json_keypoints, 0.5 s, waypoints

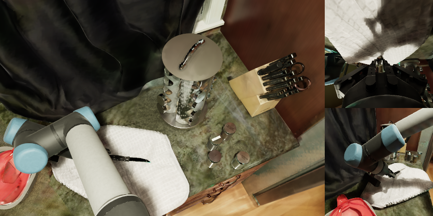R 427 265 79, -5 -75 -66, 100 -7 -1, 20. Camera 171 69 939, 46 0 -89, 0 -100 0
{"arm": {"points": [433.0, 355.0, 158.1, 406.6, 266.0, 79.4, 446.6, 263.3, 79.2]}}

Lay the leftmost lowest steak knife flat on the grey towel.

{"arm": {"points": [433.9, 362.9, 109.1, 417.8, 272.3, 31.5, 437.7, 271.0, 31.4]}}
